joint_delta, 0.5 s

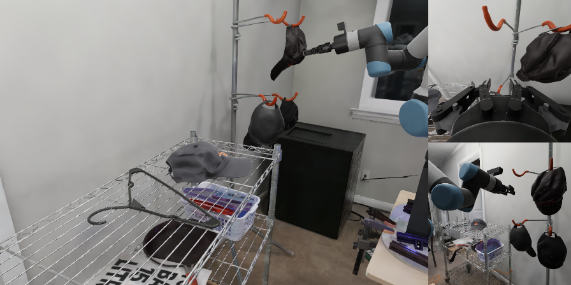R joints -219 -91 136 -200 -42 -18, 559 -42 348, 94 20 -28, 20 -98 0, 48. Camera 38 1210 406, 60 -72 -34, -77 -64 0

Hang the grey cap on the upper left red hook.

R525456541545470467499
